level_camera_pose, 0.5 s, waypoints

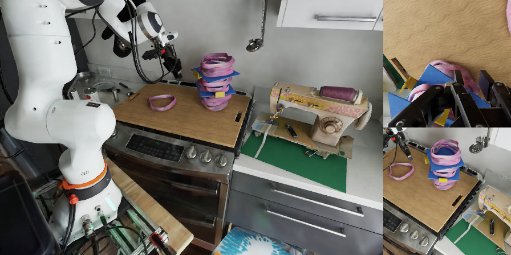R -77 385 988, 40 92 -5, -59 30 75, 28. Camera 646, -1 59 81, 100 2 0
R481596497540592495441530575028

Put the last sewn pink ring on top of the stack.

R459626499538593499432528567028
